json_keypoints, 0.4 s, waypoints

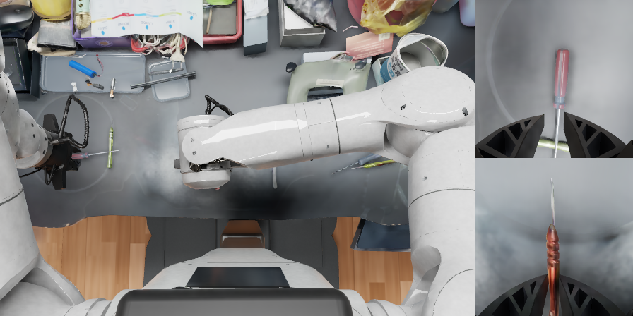R 198 56 57, -1 1 -100, 7 -100 -1, 9. L 229 364 62, 1 0 -100, 98 20 0, 26. Camera 142 -6 854, 10 2 -99, 0 -100 -2
{"right": {"points": [199.7, 55.3, 177.4, 197.4, 71.0, 57.6, 199.3, 41.9, 57.3]}, "left": {"points": [228.0, 364.8, 182.1, 251.3, 368.9, 62.2, 205.9, 359.8, 62.0]}}

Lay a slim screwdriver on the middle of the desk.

{"right": {"points": [203.6, 78.6, 162.0, 203.3, 88.4, 41.9, 203.3, 68.4, 42.0]}, "left": {"points": [226.2, 386.6, 167.3, 249.8, 389.9, 47.3, 202.8, 383.0, 47.3]}}
